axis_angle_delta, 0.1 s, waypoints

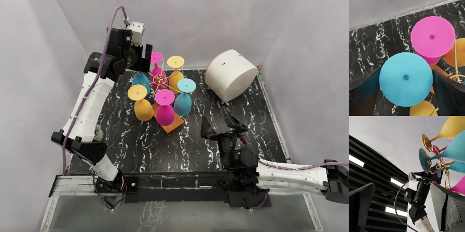R 199 -129 309, 99 7 14, 6 65 -76, 88. L 423 168 377, 85 -14 -51, -23 -97 -11, 75. Camera -125 10 852, 51 2 -86, 0 -100 -3

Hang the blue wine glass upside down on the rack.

right position: 0.0 0.0 0.0; rotation: 0.00 0.61 -0.80 0.5
left position: 0.4 0.8 0.8; rotation: -0.57 -0.82 -0.10 1.6; gripper: 5.6
